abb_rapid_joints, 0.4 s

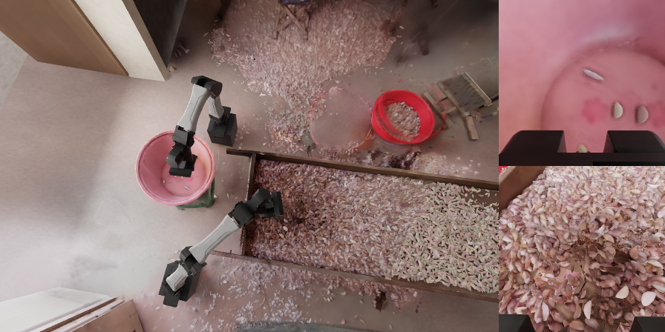R joints 55 131 132 -48 26 25, 376 -11 374, 71 26 -65, 33 -94 -1, 31. L joints -102 91 73 -49 -8 -15, -54 114 312, 6 -41 -91, -100 -9 -2, 8. Camera 299 -158 1476, -6 28 -96, 98 22 0
T_ROB_R: MoveAbsJ [54.5,130.6,131.7,-47.5,25.6,24.7], vmax, fine, tool0;
T_ROB_R: g_MoveTo 30.6;
T_ROB_L: MoveAbsJ [-101.8,90.6,72.9,-49.3,-8.1,-14.7], vmax, fine, tool0;
T_ROB_L: g_MoveTo 7.9;

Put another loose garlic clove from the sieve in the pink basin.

T_ROB_R: MoveAbsJ [54.5,132.1,133.8,-49.2,26.6,25.0], vmax, fine, tool0;
T_ROB_R: g_MoveTo 30.8;
T_ROB_L: MoveAbsJ [-101.9,92.5,72.5,-47.9,-6.8,-14.8], vmax, fine, tool0;
T_ROB_L: g_MoveTo 2.3;
